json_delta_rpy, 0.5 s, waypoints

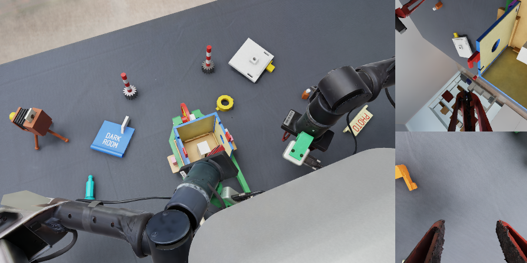R 306 -246 145, -1 8 -100, 83 55 4, 44. L 338 -44 236, 56 -64 -53, 21 72 -66, 0. Camera 169 79 783, 37 -16 -91, -40 -92 0

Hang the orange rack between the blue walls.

{"right": {"position": {"x": -124.5, "y": -78.3, "z": -82.8}, "rotation": {"roll": -4.3, "pitch": -0.6, "yaw": 16.5}, "grip": 0.48}, "left": {"position": {"x": 0.2, "y": -0.1, "z": 0.1}, "rotation": {"roll": 0.0, "pitch": 0.1, "yaw": 0.0}}}
